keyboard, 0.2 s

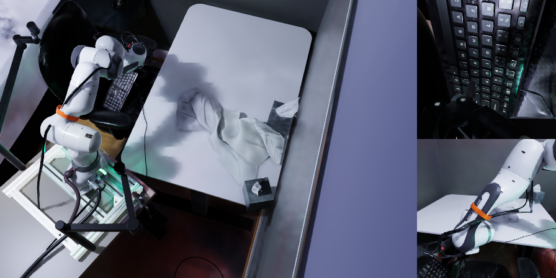R -452 1807 1378, -26 93 26, 89 34 -31, 84. Camera 1710, 0 89 46, 100 0 0

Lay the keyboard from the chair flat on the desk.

> a4 f10 i1 q1 j1
